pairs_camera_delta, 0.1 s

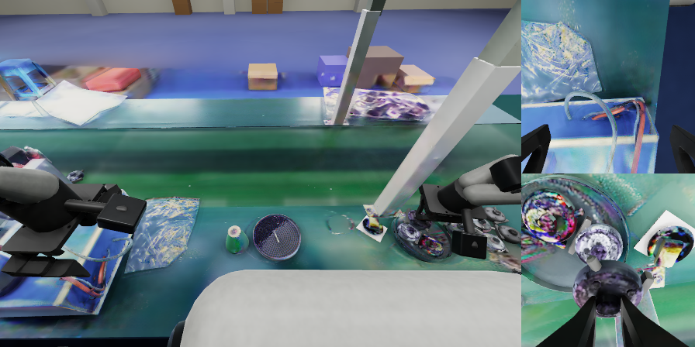R 393 102 482, 4 52 85, -99 -12 12, 17. L -263 114 327, 2 70 72, -2 72 -70, 89. Base. Camera 528, -1 -69 -72

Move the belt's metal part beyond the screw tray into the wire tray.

R: position x=+55 y=+7 z=+16 rotation rx=-1.2 ry=+0.6 rz=+0.4 grip=-17 | L: position x=+0 y=+0 z=+0
